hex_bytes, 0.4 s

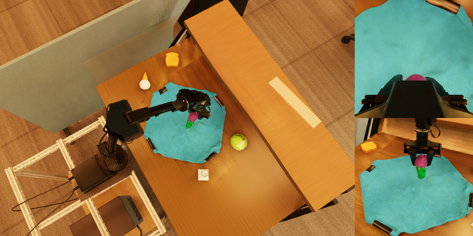R 70 929 285, -2 100 0, 83 1 -56, 34. Camera 986, 0 96 28, 100 0 0

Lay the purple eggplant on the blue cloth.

69E97083D7FE8047F4FFF
